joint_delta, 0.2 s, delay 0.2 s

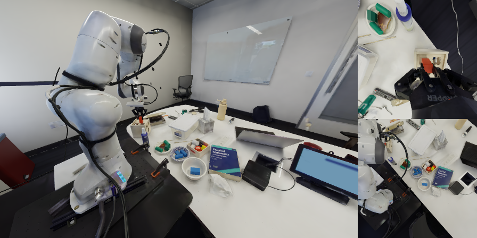R joints 21 34 28 -119 -25 145 22, 368 435 194, -5 -2 -100, -68 74 2, 29. Camera -24 -436 631, 64 62 -45, 69 -73 -2

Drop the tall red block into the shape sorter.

R502498497502493497503471
